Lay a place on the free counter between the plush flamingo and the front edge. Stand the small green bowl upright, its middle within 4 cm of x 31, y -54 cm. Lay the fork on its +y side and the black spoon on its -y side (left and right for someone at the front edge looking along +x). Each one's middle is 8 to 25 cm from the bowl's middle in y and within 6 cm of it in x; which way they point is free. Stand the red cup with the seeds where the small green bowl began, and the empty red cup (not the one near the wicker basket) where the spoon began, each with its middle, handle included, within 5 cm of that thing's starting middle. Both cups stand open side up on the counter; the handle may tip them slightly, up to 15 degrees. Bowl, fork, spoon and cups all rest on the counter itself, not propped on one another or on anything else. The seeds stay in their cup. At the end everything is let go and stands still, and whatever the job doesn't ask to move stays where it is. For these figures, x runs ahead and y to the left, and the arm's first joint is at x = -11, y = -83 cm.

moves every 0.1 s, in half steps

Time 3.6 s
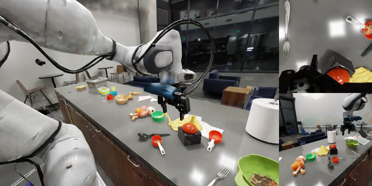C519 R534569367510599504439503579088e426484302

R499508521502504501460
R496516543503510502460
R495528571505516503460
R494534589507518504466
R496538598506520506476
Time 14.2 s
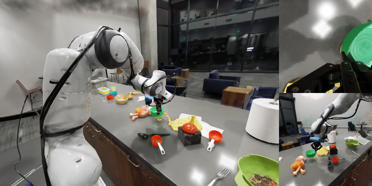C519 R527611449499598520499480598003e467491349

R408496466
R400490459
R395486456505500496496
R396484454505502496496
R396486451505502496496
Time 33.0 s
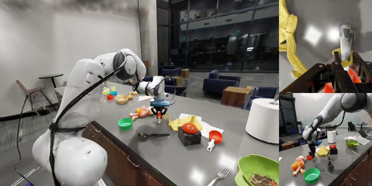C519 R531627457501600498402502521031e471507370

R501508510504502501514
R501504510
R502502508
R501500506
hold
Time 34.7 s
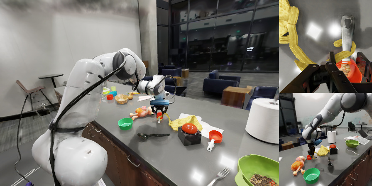C519 R533623460502600502403502524040e470506370

R475424458496544502505
R463436440495552504505
R449460417495556504505
R440478399497556505500
R434488388497558505500
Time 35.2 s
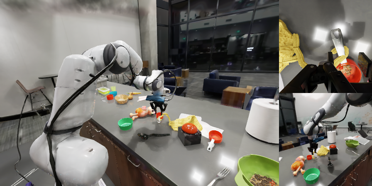C519 R530615452502600500415502553045e466499363

R433492387498558503500
R433492387499558502500
R433492390500558500500
R434490388501558498500
R434490388501556498500
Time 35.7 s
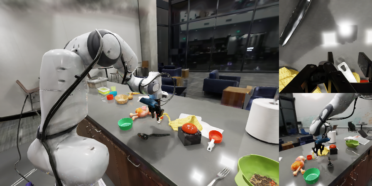C519 R521615436500600499439501579045e460491352

R436490386501556498500
R436490389499554497500
R449490414499538497500
R453490422499534497500
R458490429501532498500
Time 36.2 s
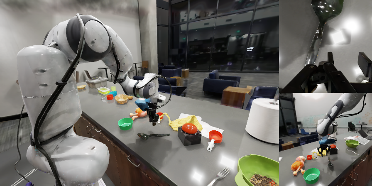C519 R514614424500600499462501592045e456486341

R460492433499532497500
R464494441499526497500
R467494448499522497500
R473494454499518497500
R476494456499516497500
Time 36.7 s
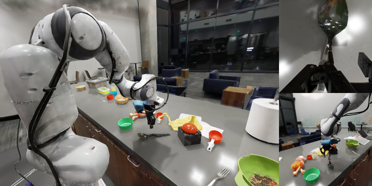C519 R510614416499600499478501598045e454483334

R480494458499516497500
R480494461499514497500
R482494462501514496500
R484496463501512496500
R486496467499510497500
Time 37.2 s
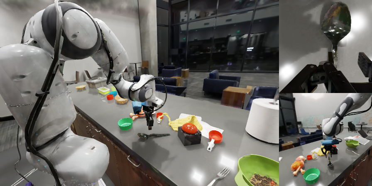C519 R508614413499600499485501599045e453483330

R488496471498506496500
R492494476
R493496478
R493496478
R493496478
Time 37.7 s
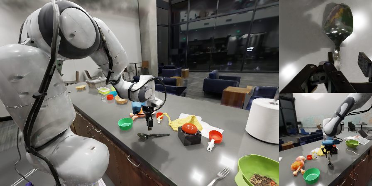C519 R508614411499600499487501599045e453482329

R490496482
R493496488
R494496494
hold
hold
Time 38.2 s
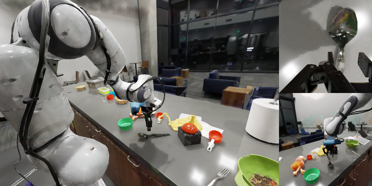C519 R506613409500600498488502599045e452482326

R503502502
R503504502
R503504502
R502504504
R502504504
R502504504
R502504504
R502502504
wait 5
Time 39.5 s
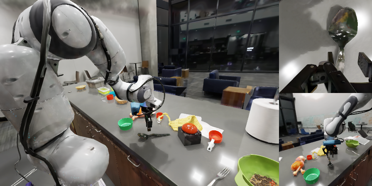C519 R507614409501600498488502599045e452482327

hold
hold
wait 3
R504520501
R511538502502504501500
R512566503
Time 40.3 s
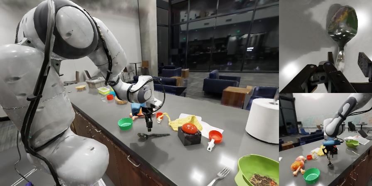C519 R507616410501600498488502599045e453482329

R512580503
R510572499
R507564497
R504554498
R503534499
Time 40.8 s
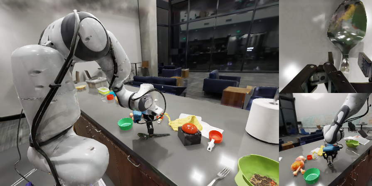C519 R509627410501600498490502599045e456485338

R501522498
R500514500
R499506502503498502460
R499504502502498501460
R499502502502498501460
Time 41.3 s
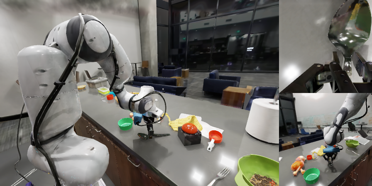C519 R509630410500600497490503599025e457486341

R499500502503498499469
R500500500503498499480
R500500500503498499484
R500500500502498501484
R498500499502500501484
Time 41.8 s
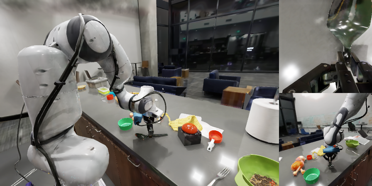C519 R509630410501600498490502599016e457486341

hold
hold
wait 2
R499488497
R499476497
R499462497
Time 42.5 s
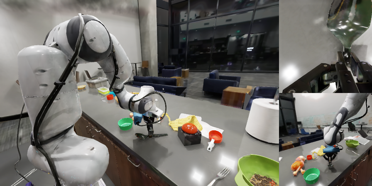C519 R509630411500600499490501599015e457485341

R499450497
R499456494
R498466489
R499476487
R498484484
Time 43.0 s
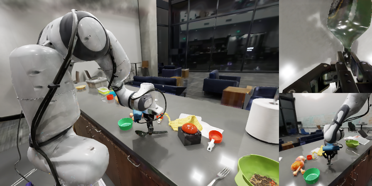C519 R509626412501600501490499599015e456484338

R499486483
R499488483
R500488488
R500490493
R498492499
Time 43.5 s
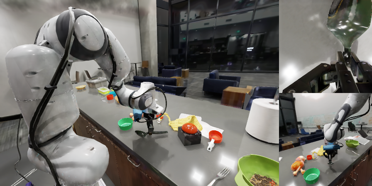C519 R509624410500600499489501599015e455484336

R497498501
hold
hold
hold
hold
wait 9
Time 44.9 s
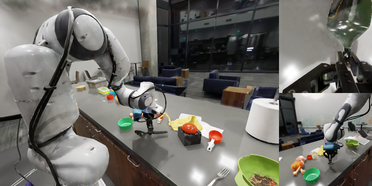C519 R508624410500600498490502599015e455484336

hold
R486500510501486498490
R470500516503472499490
R453500522503460499490
R444498523502452501490
R440498523503448499490
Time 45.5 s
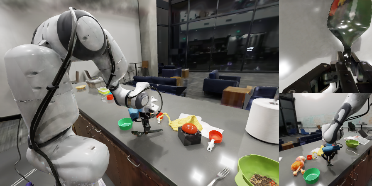C519 R502625413500600497476503597015e454484337

R440496523503446499490
R439494520503444499490
R442492519504444501490
R462490511504458501490
R466494509504462501490
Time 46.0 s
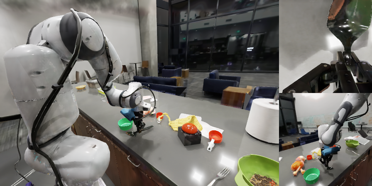C519 R490625418501600497446503584015e452484338

R470496506504462501490
R472498506504466501490
R480506506504476501490
R489510502506486499490
R496516502506490499490
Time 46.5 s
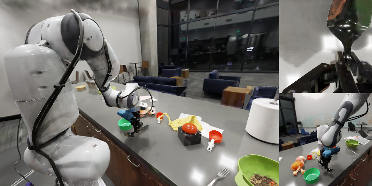C519 R485626419501600497435503576015e451484338

R499518502504492501490
R501518503504494501490
R502520504504494501490
R501520506504494501490
R501516506504496501490
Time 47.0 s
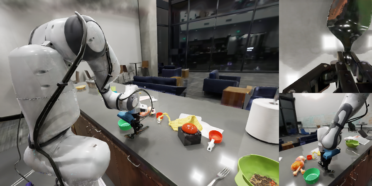C519 R485630419502600497434503575015e451485340

R501510506504496501529
R501506506504496501529
R501502506504496501529
R499502504503496502519
R499502504503496502509
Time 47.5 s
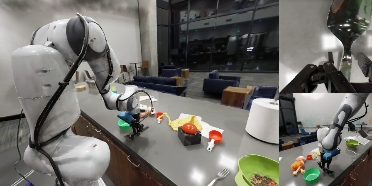C519 R485630419502600497434503575045e452485341

R501502503
hold
hold
hold
hold
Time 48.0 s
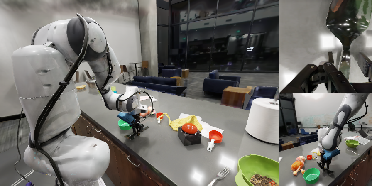C519 R485631420501600499432502574045e452485341

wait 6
R501474498
R501450498
R506406499
R509366494500500500500
R539348485500498500500
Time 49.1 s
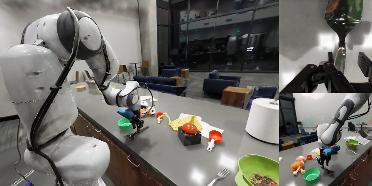C519 R486621421500600500432500574045e450483335

R564344475
R584378466499498502500
R593414463
R592444465
R567468474493498500500
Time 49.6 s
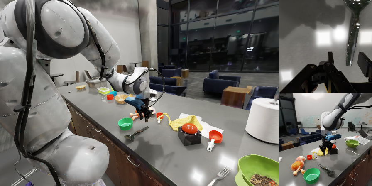C519 R501602417499600504433497574045e449481322

R566476479493498500500
R572480480493496500500
R588480479493496500500
R574484481493498500500
R577488481492498502500
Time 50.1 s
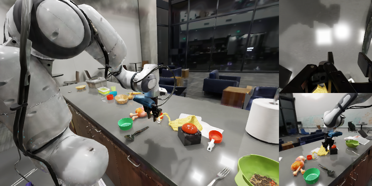C519 R514599413500600504432496573045e451482323

R580492483493498503500
R590494482493498503500
R574496486493498503500
R574496486493498503500
R577496488495498504500
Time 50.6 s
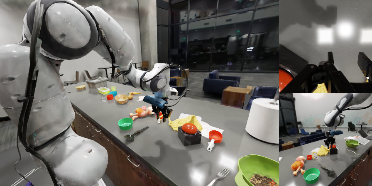C519 R529599409500600504431497572045e455482327

R586494485494500506500
R573494488494500506500
R575496487494500506500
R580496488495498504500
R590496487495498504500
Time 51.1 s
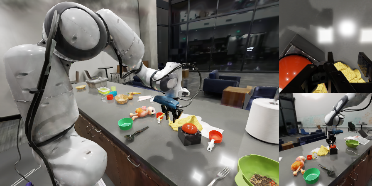C519 R543599405499600505431496572045e459484333

R573496490495498504500
R576496490494498506500
R579496489494498506500
R590496487496498507500
R573496490495498504500
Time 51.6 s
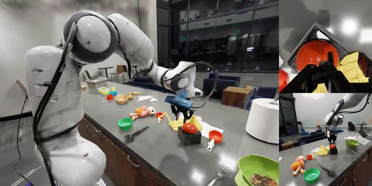C519 R558599402499600505431495572045e465487339

R579498489495498504500
R580498490495498504500
R590496487496498507500
R573496490496500507500
R579498489496500507500
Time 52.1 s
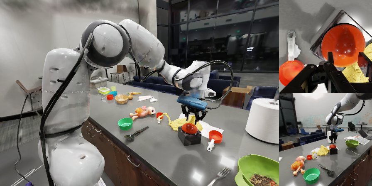C519 R572599398498600506430495572045e473491344

R582502491497498505500
R592502491497498505500
R574502493495498504500
R576508493495498504495
R580512495496498507495
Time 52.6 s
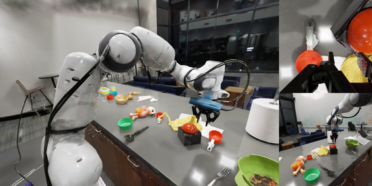C519 R586600395498600506430495571041e481498349

R589516491496498507500
R574512496497498505500
R574518496497498505500
R569520500498498506500
R567520500498498506500
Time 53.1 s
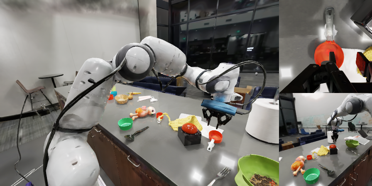C519 R599604392497600506430494571039e491506352

R560518499498498506500
R549514501498498506500
R540512505
R533508507
R526506507
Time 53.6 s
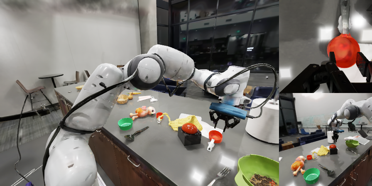C519 R608607390497600506430493571039e498514353

R522504507
R520502506
R518502505
R518502505
R513500506
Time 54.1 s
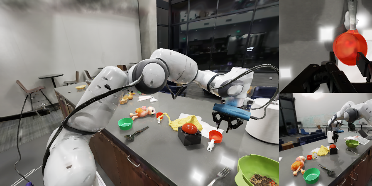C519 R611609389497600506430493571039e501517353

R507500507
R503498509
R499496509
R499494509
R497494508
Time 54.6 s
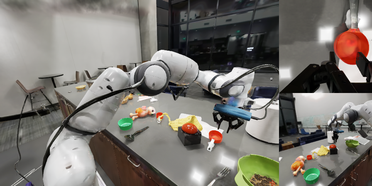C519 R612609390496600506429493570039e502519353

R498494506
R501498503
hold
hold
hold
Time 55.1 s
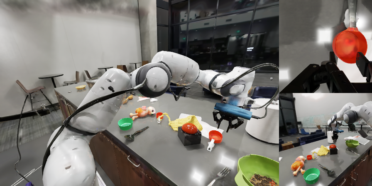C519 R612609390494600506429492570039e503520353

hold
hold
hold
hold
hold
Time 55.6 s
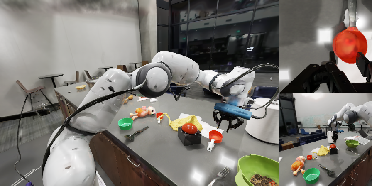C519 R612609390494600506430492570039e504521353

R503518499
R506536499
R508564498
R513588499
R516572498
R516562501
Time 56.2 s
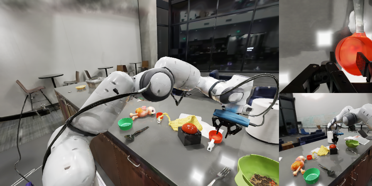C519 R612620390492600504430492571039e506524354

R513548502502498494500
R514532504503498495500
R511522505503498495500
R512514503503498495460
R512508503504498493460
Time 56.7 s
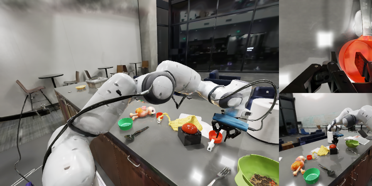C519 R612625390492600504430492571030e507527354

R512506503504498493464
R509506504503498495475
R508506503503498495485
R508506503503498495494
R506504502502498497495
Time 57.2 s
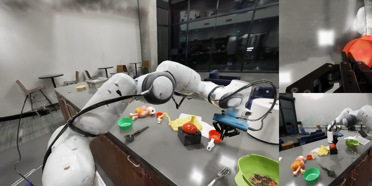C519 R613625390494600504430493571005e507527354

R502504501504498498495
hold
hold
hold
hold
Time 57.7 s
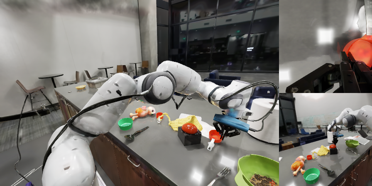C519 R614625390495600505429492570005e507527354

R497484501
R496466499
R496432499
R496402499
R492392497
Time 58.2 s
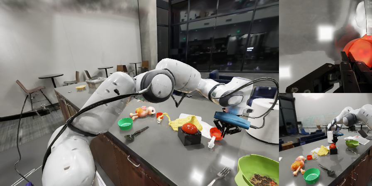C519 R615619391497600507429493570005e506525353

R487396494497500505495
R488424490494500506495
R490452486491500506495
R491474485491502506495
R494484484491502506495
